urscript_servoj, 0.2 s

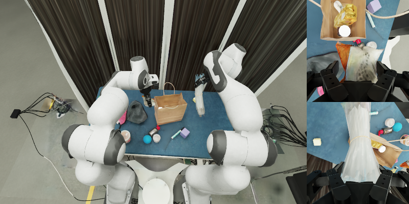R joints -6 -4 1 -110 22 103 87, 541 -217 397, 2 37 -93, -60 75 28, 54. L joints -19 -8 6 -125 -13 108 19, 447 95 308, -18 -19 -96, -93 -28 23, 71. Camera -133 36 1229, 53 3 -85, 7 -100 1
servoj([-0.1116, -0.0728, 0.0150, -1.9139, 0.3871, 1.8052, 1.5250]) # right
rq_move(92) # right
servoj([-0.3263, -0.1434, 0.0962, -2.1772, -0.2278, 1.8903, 0.3377]) # left
rq_move(42) # left

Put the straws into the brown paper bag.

servoj([-0.1120, -0.0790, 0.0142, -1.9238, 0.4172, 1.8159, 1.5216]) # right
rq_move(210) # right
servoj([-0.3320, -0.1653, 0.0843, -2.1714, -0.2461, 1.8703, 0.2756]) # left
rq_move(157) # left
